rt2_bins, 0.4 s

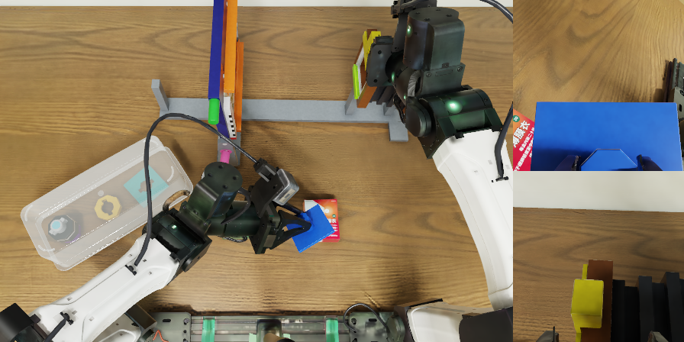R 446 -188 299, 82 1 -57, 2 -100 1, 34. L 181 -50 169, 6 -92 -39, -80 -28 53, 20. Camera 22 31 890, 33 -1 -94, 0 -100 1

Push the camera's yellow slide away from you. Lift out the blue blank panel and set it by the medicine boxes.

0 128 128 128 128 128 128 164 137 141 108 165 96 98 237
